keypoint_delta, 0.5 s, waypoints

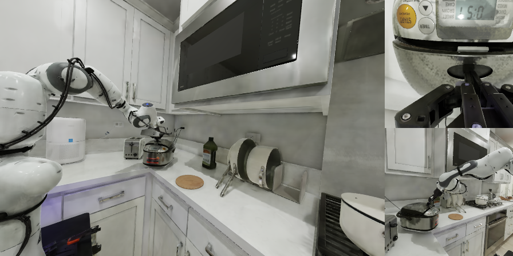R -283 156 1011, 5 77 64, -100 0 8, 0. Camera 381, 0 3 100, 100 -7 0

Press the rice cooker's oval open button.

R498524506498498500507498500
